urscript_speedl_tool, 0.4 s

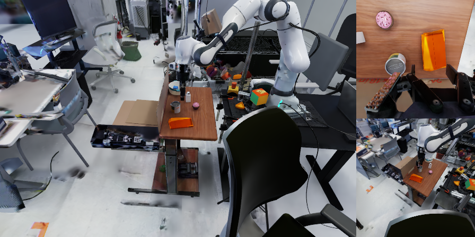R 29 657 1015, -1 100 -9, 0 -9 -100, 62. Camera 827, 0 63 78, 100 0 0

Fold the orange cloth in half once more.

speedl(in_tool([0.000, 0.000, 0.000, 0.00, 0.00, 0.00]), a=5)
rq_move(77)
